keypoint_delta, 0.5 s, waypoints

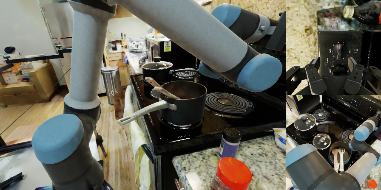R 480 82 482, 94 29 18, -29 96 -6, 60. Camera 404, -3 44 90, 100 8 0

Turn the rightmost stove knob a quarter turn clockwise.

R491494499501496500499505500
